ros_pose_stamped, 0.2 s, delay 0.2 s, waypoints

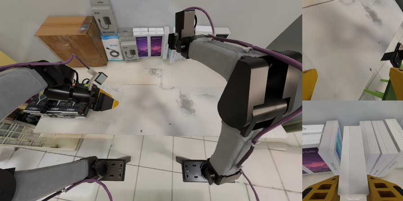R 608 -122 180, 88 -4 -48, -5 -100 -1, 27. L 269 175 149, 14 -76 -63, -56 -59 58, 92. Camera 84 3 525, 43 2 -90, 1 -100 -2
right_pose: {position: {x: 0.6085, y: -0.1216, z: 0.1797}, orientation: {x: 0.860, y: -0.025, z: 0.509, w: 0.011}}
right_gripper: {position: 0.0268}
left_pose: {position: {x: 0.2691, y: 0.1747, z: 0.1494}, orientation: {x: 0.870, y: -0.239, z: 0.189, w: 0.387}}
left_gripper: {position: 0.0918}

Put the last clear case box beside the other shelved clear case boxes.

right_pose: {position: {x: 0.6186, y: -0.1196, z: 0.1565}, orientation: {x: 0.861, y: -0.010, z: 0.509, w: 0.011}}
right_gripper: {position: 0.0000}
left_pose: {position: {x: 0.2688, y: 0.1752, z: 0.1497}, orientation: {x: 0.870, y: -0.239, z: 0.187, w: 0.388}}
left_gripper: {position: 0.0930}
